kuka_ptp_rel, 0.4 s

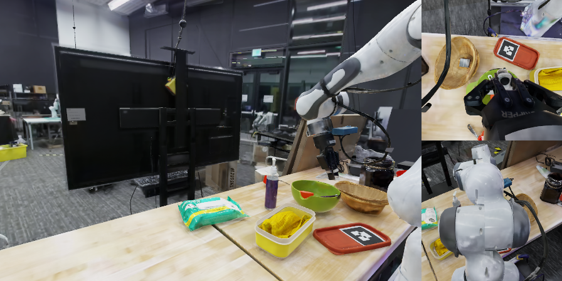R joints -24 -9 -6 -132 -12 104 -26, 319 -246 164, -37 -1 -93, -2 100 0, 33. Camera -20 613 429, 79 -59 -18, -60 -80 3

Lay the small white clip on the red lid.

PTP_REL {A1 0.06, A2 -12.93, A3 1.86, A4 -15.18, A5 4.81, A6 1.23, A7 12.48}
GRIP(0.3)
